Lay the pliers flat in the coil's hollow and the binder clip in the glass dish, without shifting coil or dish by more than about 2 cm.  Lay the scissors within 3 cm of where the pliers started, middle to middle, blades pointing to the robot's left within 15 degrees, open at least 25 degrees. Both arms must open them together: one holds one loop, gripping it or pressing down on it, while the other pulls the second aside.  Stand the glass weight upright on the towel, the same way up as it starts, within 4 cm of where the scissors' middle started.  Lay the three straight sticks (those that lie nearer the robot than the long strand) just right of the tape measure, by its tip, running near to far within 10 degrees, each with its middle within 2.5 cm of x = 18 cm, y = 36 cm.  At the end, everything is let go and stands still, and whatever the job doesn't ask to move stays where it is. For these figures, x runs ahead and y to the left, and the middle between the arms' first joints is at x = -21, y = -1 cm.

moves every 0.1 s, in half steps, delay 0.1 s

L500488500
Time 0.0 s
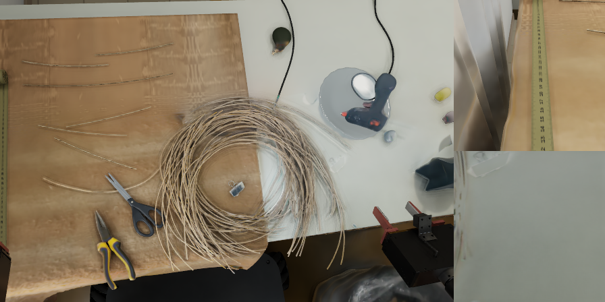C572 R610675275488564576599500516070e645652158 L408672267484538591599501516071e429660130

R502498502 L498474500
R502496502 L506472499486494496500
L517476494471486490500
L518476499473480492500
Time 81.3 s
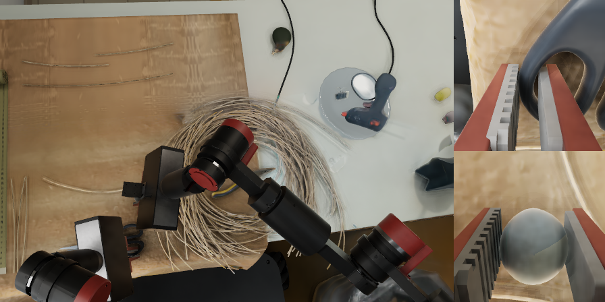C572 R477688279462592503506499600024e568632246 L477695251529595507475501597008e457663188

R500504500e493508483
R499504496 L500502500
R498506498
R500506500 L500502500
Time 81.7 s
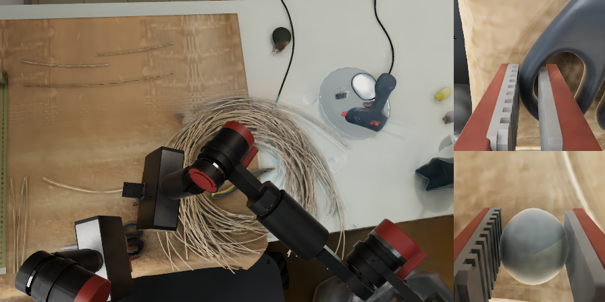C572 R477690278462593503506499600024e567633244 L477695251529595507475501597008e456663188

R500506500
R500506500 L500502500
R500506500
R500506500 L500502500
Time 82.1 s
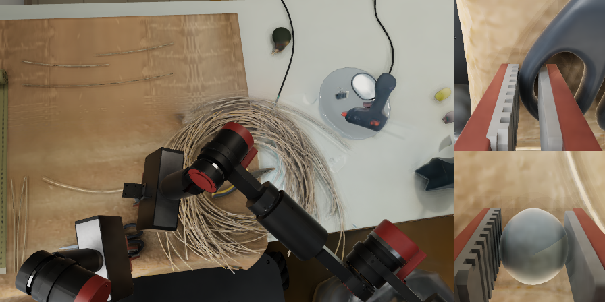C572 R477691279462592503506499600024e567633244 L477695251529595507475501597008e456663188

R500506500e494508487
R500506500e494508485
R500506498 L500502500
R500506498
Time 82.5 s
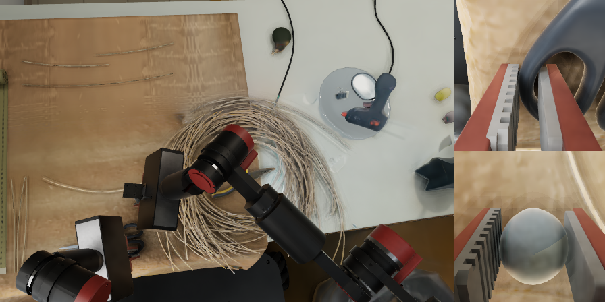C572 R477692279462593503506499600024e566634242 L477695251529595507475501597008e456664188

R500506500 L500502500
R500506500 L500504500
R500506500 L500504500
R500506500
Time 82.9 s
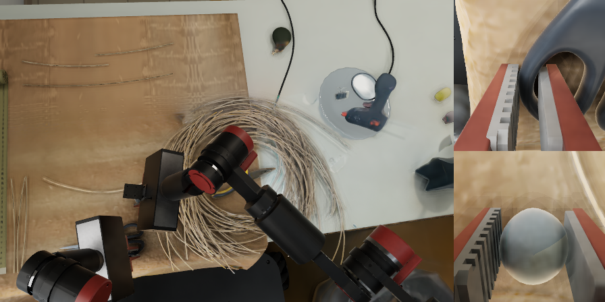C572 R477693279462592503506499600024e566634242 L477696251529595507475501597008e456664188

R500506500
hold
R500502500
R500504500
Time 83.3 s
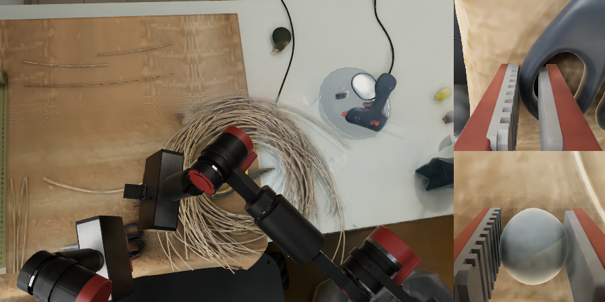C572 R477694279462592503506499600024e566634242 L477696251529595507475501597008e456664188

R500506500e496506487
R500506498e494506487
R500500500
R500500500
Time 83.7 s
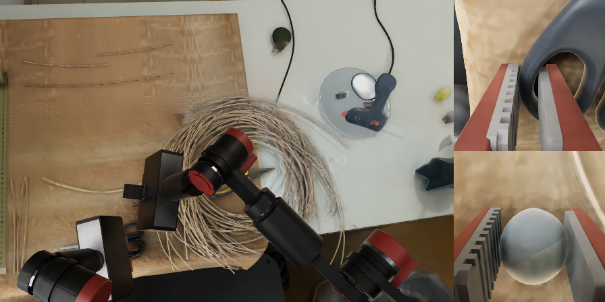C572 R477694279462592503506499600024e565635240 L477696251529595507475501597008e456664188

hold
hold
R500500500500500500514
R500500500500500500511
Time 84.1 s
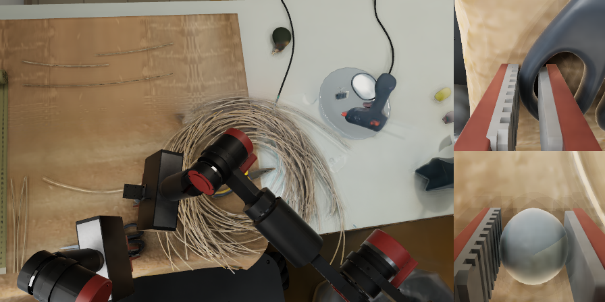C572 R477694279462592503506499600030e565635240 L477696251529595507475501597008e456664188

R500502500500500500505
hold
hold
hold
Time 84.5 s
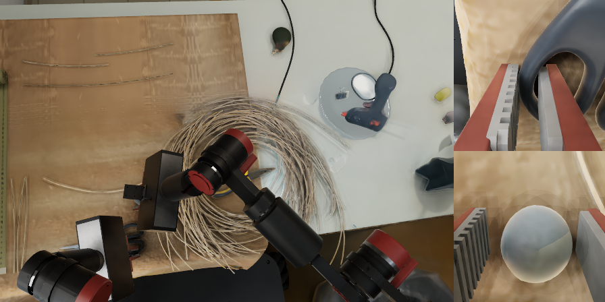C572 R477695278462592503506499600036e566635240 L477696251529595507475501597008e456664188

R500460500
R500422500
R501446492500496514500
R505484481500492526500
R510502477498494528500
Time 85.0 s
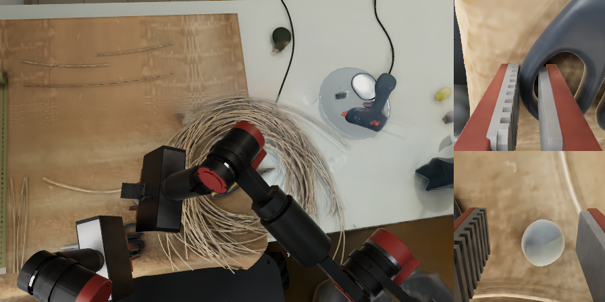C572 R478684276453588502502499600036e569638240 L477696251529595507475501597008e456664188

R507498479498494528500
R506500487499496518500
R506502489500496514500
R504498486499494518500
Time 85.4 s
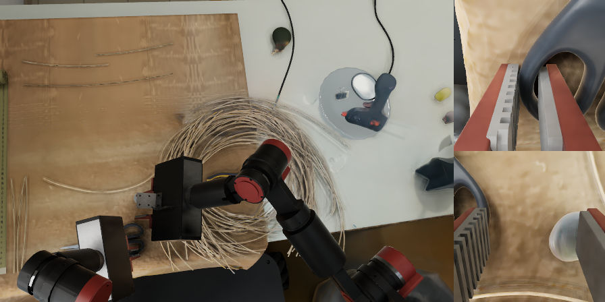C572 R478683272439579499497500600036e577649234 L477696251529595507475501597008e456664188

R504498484497496520500
R506500487497496518500
R506498489500496516500
R504500488500496514500
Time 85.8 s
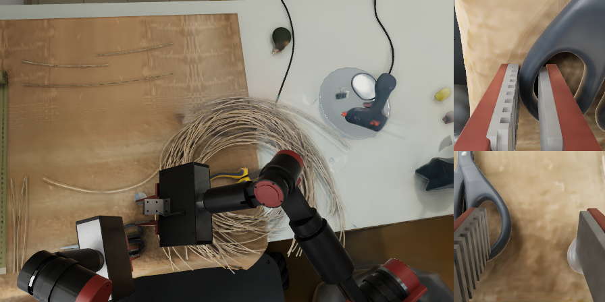C572 R479683269429570495494500600036e581654230 L477696251529595507475501597008e456664188

R503500490498496512500
R503498494499498508500
R505488483500496516500
R508478471500494528500
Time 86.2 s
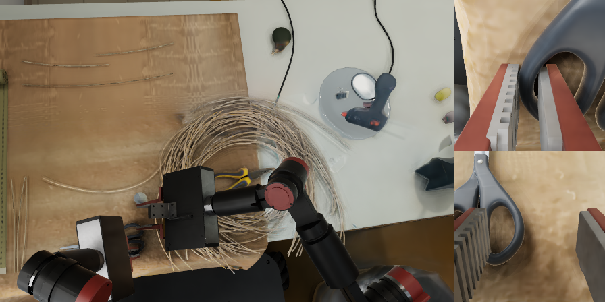C572 R480681267422562492490500599036e585657226 L477696251529595507475501597008e456664188

R507490481498496516500
R503500494
hold
hold
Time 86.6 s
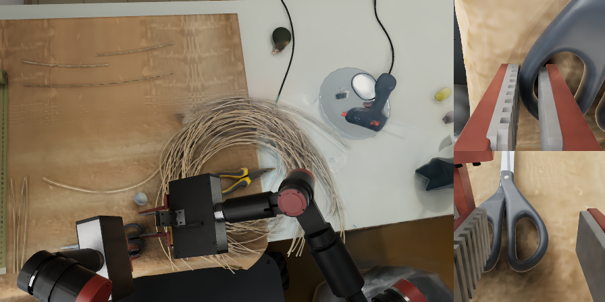C572 R481681264418557490488500599036e587660222 L477696251529595507475501597008e456664188

hold
R492508501500502500464
R484516502500502500464
R484516502500500500475
R486514500500498500487
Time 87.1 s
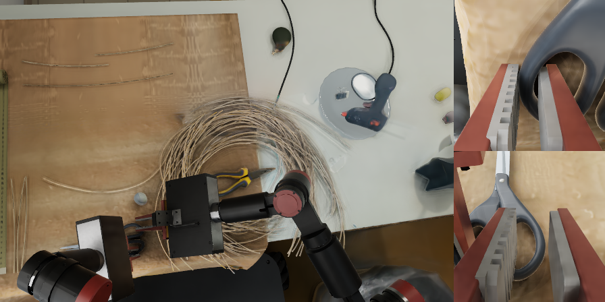C572 R478683264418556491489500599001e586659222 L477696251529595507475501597008e456664188

R488512500
R488510500
R492508501
R494508501
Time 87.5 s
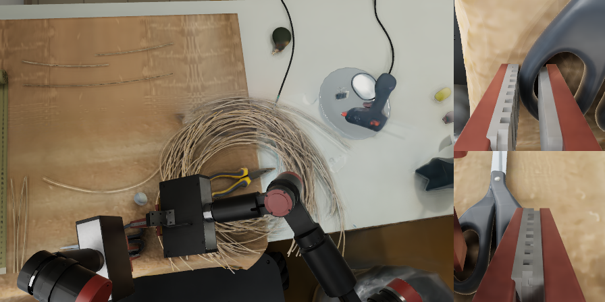C572 R476685264418556490489500599000e585659222 L477696251529595507475501597008e456664188

R492510501
R492508501
R494506499
R494506499
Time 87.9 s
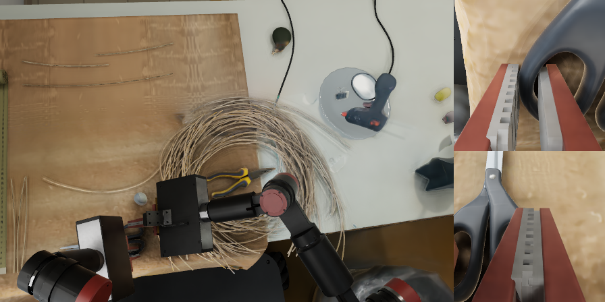C572 R475687265418556491489500599000e584658222 L477696251529595507475501597008e456664188

R494508501
R496506501
R496504499
R496506499
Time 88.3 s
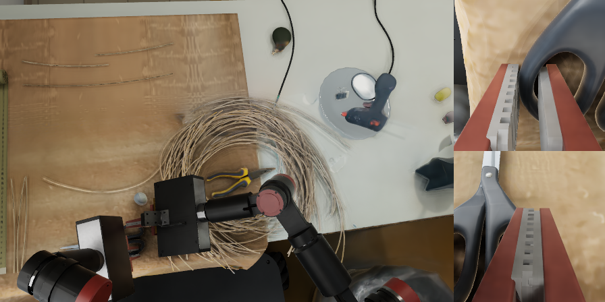C572 R474688265418556490489500599000e584658222 L477696251529595507475501597008e456664188

R496506499
R498504500
R498504502
R496504501
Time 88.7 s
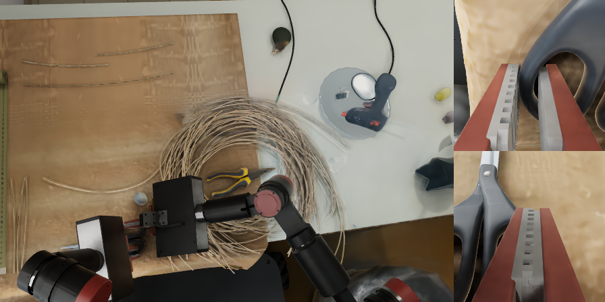C572 R473689265418556490488500599000e583658222 L477696251529595507475501597008e456664188

R496504499
R496504499
R496504499
R496504499
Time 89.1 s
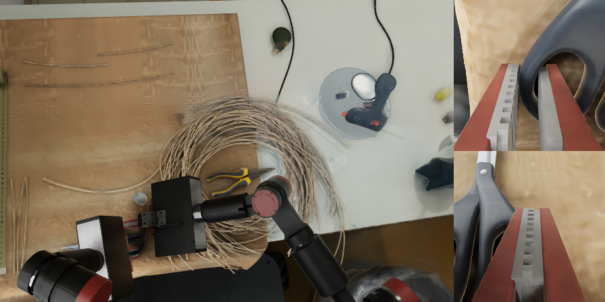C572 R472690265418556490489500599000e583658223 L477696251529595507475501597008e456664188

R496504501
hold
hold
hold
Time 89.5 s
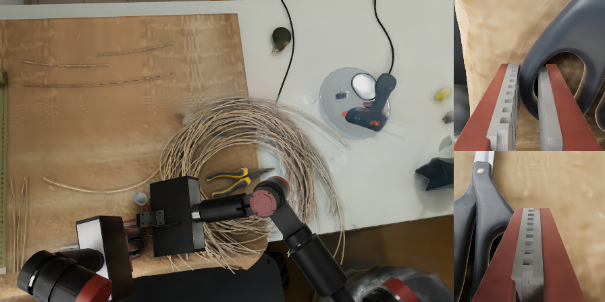C572 R472691264418556490488500599000e582658223 L477696251529595507475501597008e456664188

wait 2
R502502498
R501502496
R501504496
R501504496
R501504496
R500504498
R502506498
R500504498
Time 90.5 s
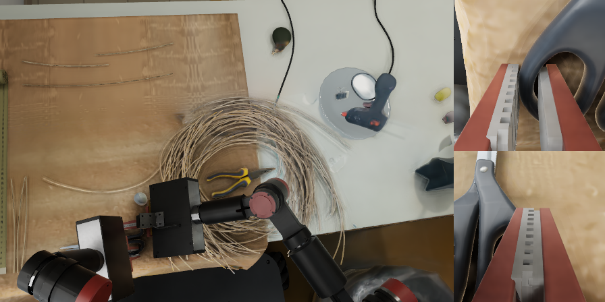C572 R472692264418556490488500599000e582658222 L477696251529595507475501597008e456664188

R500504500
R500504500
hold
R500504500
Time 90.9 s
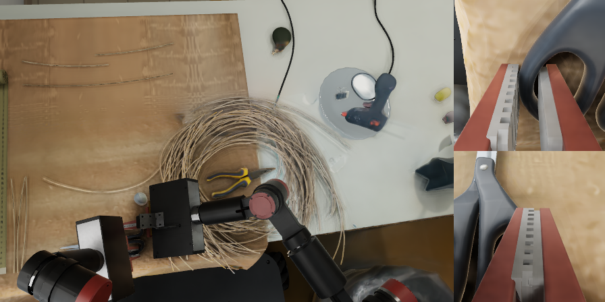C572 R471692264418556491488499599000e582658222 L477696251529595507475501597008e456664188

R502506500
R502504500
R500504500
R500506498
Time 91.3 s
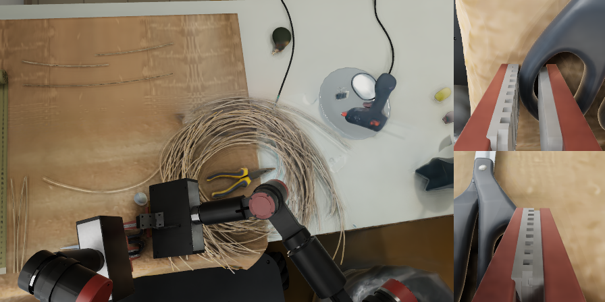C572 R471692264417556491488499599000e582658222 L477696251529595507475501597008e456664188

R500500500
R500500500
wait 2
R500504500
R500504500
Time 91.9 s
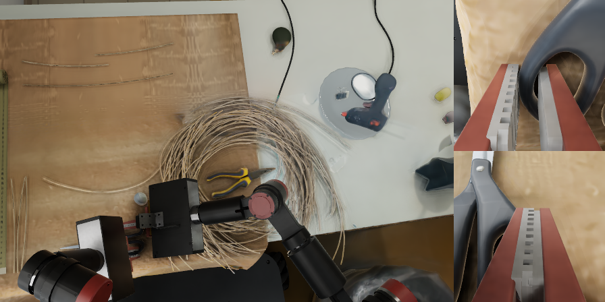C572 R471692264417555491489499599000e582658222 L477696251529595507475501597008e456664188

L499500494500510500493
L498500490500518500493
L497500491500518500493
L497500491500516500493
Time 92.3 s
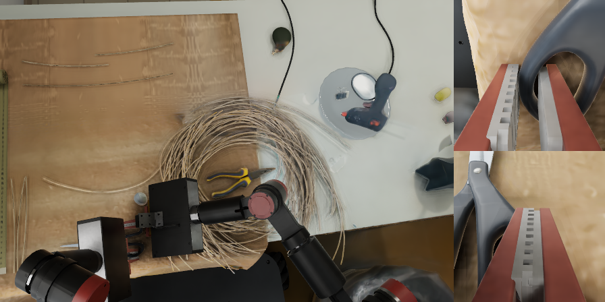C572 R471692264417555491489499599000e582658222 L476696249530595504484501599008e454664188

L495500491500516500493
L495500493500514500493
L497500493500512500493
L497500493500512500493
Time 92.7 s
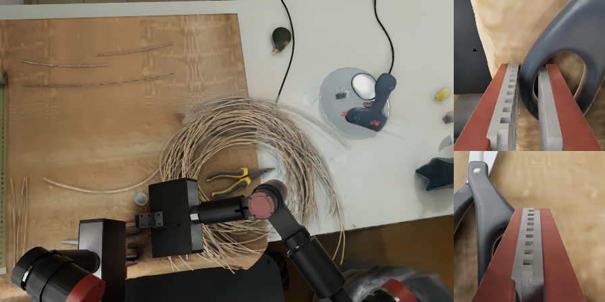C572 R471692264417555491489499599000e582658222 L476696248530595501494501600008e452664189

L497500495500510500493
L499500496500510500493
L499500496500510500493
L497500495500510500493
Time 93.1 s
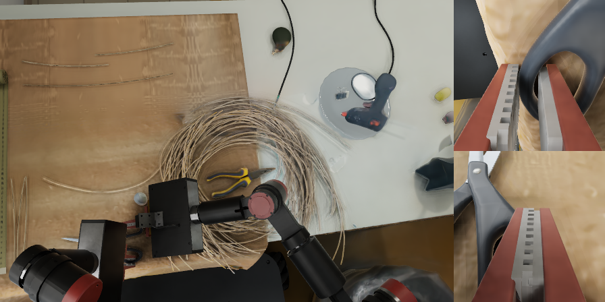C572 R471692264417555491489499599000e582658222 L475696247530595498502501600008e450665190

L499500496500508500493
L499500496500508500493
L497500495500510500493
L497500495500510500493
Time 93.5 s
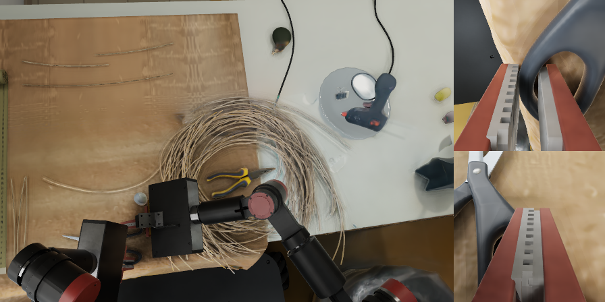C572 R471692264417555491489499599000e582658222 L474696246530595496509501600008e449665191

L497500495500510500493
L497500495500510500493
L497500495500508500493
hold
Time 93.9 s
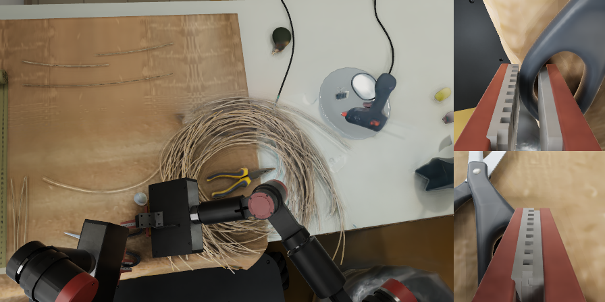C572 R471692264417555491489499599000e582658222 L474696245530595494515501599008e448665192

hold
hold
hold
L500500500500500500514
L500500500500500500508
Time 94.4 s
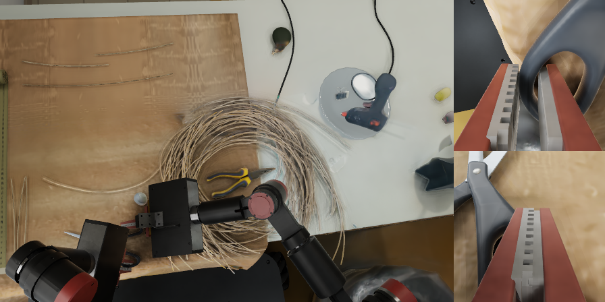C572 R471692264417555491489499599000e582658222 L474696245530595494516501599010e448665192

hold
hold
hold
hold
